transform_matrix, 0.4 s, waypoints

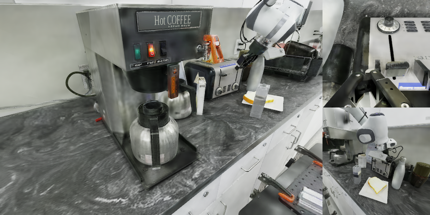R 606 -211 167, 53 1 -85, 0 100 1, 55. Camera 57 638 418, 76 -44 -48, -52 -85 -3
matrix: -0.851 0.003 0.525 0.606 0.006 1.000 0.005 -0.211 -0.525 0.008 -0.851 0.167; gripper: 0.055

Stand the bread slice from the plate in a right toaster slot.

matrix: -0.854 0.009 0.521 0.569 0.010 1.000 0.000 -0.212 -0.521 0.005 -0.854 0.172
